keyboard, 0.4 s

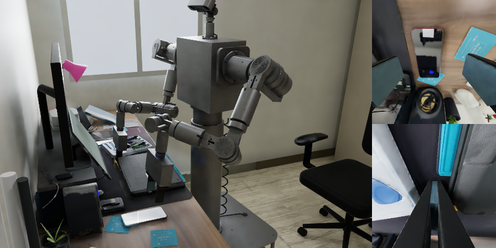R -349 751 1553, -9 99 -5, 38 -1 -93, 0. L -115 661 1062, -15 99 -7, 43 0 -90, 81. Base. Camera 766, 0 34 94, 100 0 0

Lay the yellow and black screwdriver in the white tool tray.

R> a19 f2 s6
